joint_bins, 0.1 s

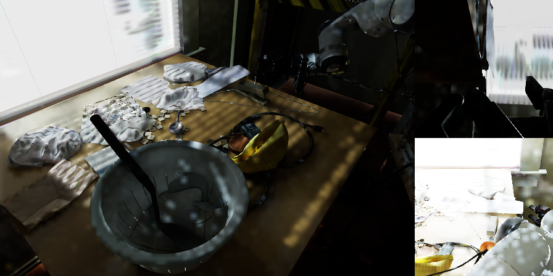R joints -68 80 5 -58 93 105 -49, 541 -586 39, 98 19 -8, 7 3 100, 50. Camera 480 483 521, 19 -74 -64, -97 -26 1

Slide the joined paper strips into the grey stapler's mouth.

129 131 128 132 128 128 130 144
